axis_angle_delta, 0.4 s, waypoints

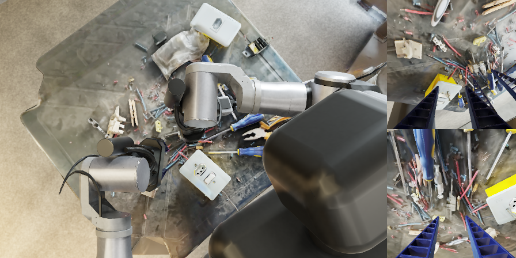R 327 45 68, 3 9 -100, -96 29 0, 47. L 278 128 102, 5 -33 -94, 73 -63 26, 47. Camera 119 148 1276, 16 -10 -98, -55 -84 0

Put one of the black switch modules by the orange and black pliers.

right position: -0.1 0.2 -1.8; rotation: -0.37 0.44 -0.82 1.1; gripper: 4.8
left position: 4.6 1.8 -0.2; rotation: 0.17 -0.33 -0.93 31.8; gripper: 6.0
